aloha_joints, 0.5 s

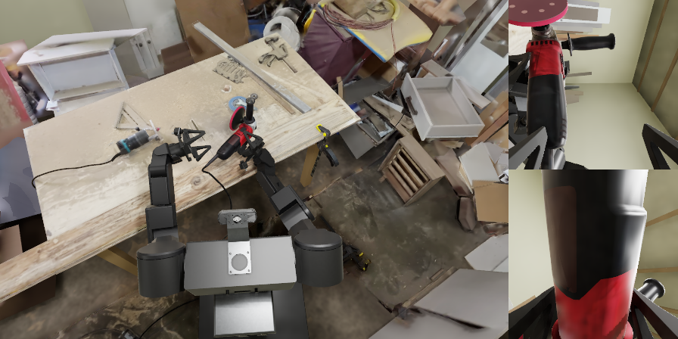R joints -36 0 32 -43 34 -44 -53, 574 -10 192, 45 59 67, -32 -60 73, 70. L joints 30 -14 1 91 110 33 -70, 506 124 267, 29 -95 8, 3 9 100, 91. Camera -172 -40 1214, 49 -1 -87, -7 -100 -2
[0.526, -0.244, 0.020, 1.597, 1.915, 0.584, -1.226, 0.91, -0.620, -0.003, 0.562, -0.744, 0.589, -0.764, -0.924, 0.70]

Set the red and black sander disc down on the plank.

[0.479, -0.265, 0.010, 1.546, 1.910, 0.609, -1.224, 0.90, -0.642, -0.004, 0.547, -0.783, 0.584, -0.778, -0.909, 0.30]
